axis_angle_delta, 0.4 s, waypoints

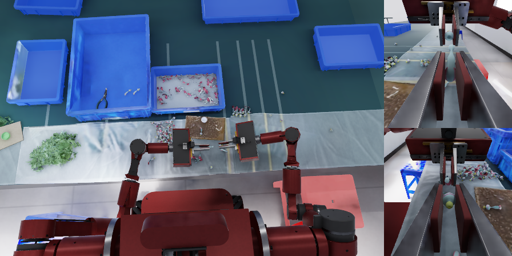R 380 -161 127, -1 94 -35, 100 1 0, 11. L 379 -95 110, 0 -99 -10, -100 0 1, 9. Camera 53 -10 1284, 34 -2 -94, -5 -100 1

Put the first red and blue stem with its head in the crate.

right position: -0.1 2.2 -0.2; rotation: -0.87 0.09 -0.48 0.4; gripper: 0.0
left position: 0.0 0.1 0.0; rotation: 0.46 -0.53 -0.71 0.6; gripper: 0.0
